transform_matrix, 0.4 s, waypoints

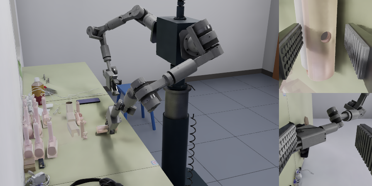R 314 -146 218, 0 100 -1, 0 1 100, 59. L 406 -9 42, 1 -71 -71, 0 71 -71, 43. Base. Camera 768 1598 846, -30 -89 -34, -95 32 0
right matrix: -1.000 0.002 0.003 0.314 0.004 0.008 1.000 -0.146 0.002 1.000 -0.008 0.218; gripper: 0.059
left matrix: -1.000 -0.005 0.010 0.406 -0.011 0.709 -0.705 -0.009 -0.004 -0.705 -0.709 0.042; gripper: 0.043
base: 0.000 0.000 0.000

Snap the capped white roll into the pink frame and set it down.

right matrix: -1.000 0.002 0.004 0.314 0.004 0.008 1.000 -0.145 0.002 1.000 -0.008 0.218; gripper: 0.060
left matrix: -1.000 -0.006 0.007 0.406 -0.009 0.705 -0.709 0.006 -0.001 -0.709 -0.705 0.058; gripper: 0.044
